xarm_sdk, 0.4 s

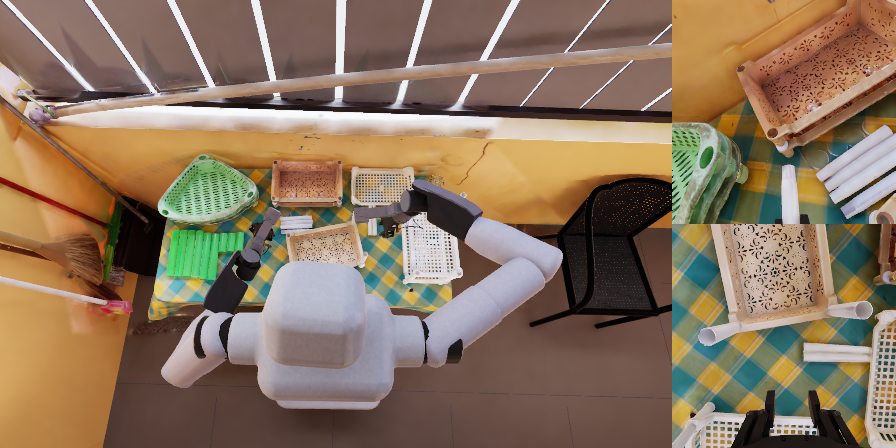R 359 -175 189, -1 21 -98, 100 4 0, 31. L 391 244 99, 71 -2 -71, -35 -88 -33, 16. Camera 7 -9 1309, 31 -1 -95, 2 -100 1
right.set_servo_cartesian([358.6, -175.0, 188.5, -179.9, -12.1, 92.4])
right.set_gripper_position(376)
left.set_servo_cartesian([391.2, 243.7, 98.8, -155.0, -38.8, -37.9])
left.set_gripper_position(194)

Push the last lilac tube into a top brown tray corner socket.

right.set_servo_cartesian([358.6, -175.0, 188.5, -179.9, -12.1, 92.5])
right.set_gripper_position(382)
left.set_servo_cartesian([383.5, 224.0, 135.8, -137.6, -20.8, -78.4])
left.set_gripper_position(0)
